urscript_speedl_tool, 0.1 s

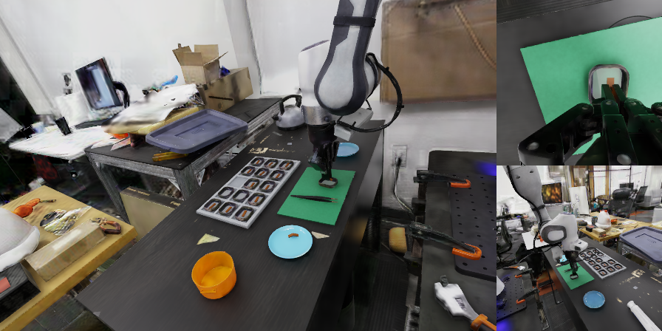R 136 416 632, 0 100 -1, -67 -1 -74, 5. Camera 450, -10 47 88, 98 22 0

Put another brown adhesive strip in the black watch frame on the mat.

speedl(in_tool([-0.006, 0.000, 0.008, 0.00, 0.00, 0.00]), a=5)
rq_move(249)
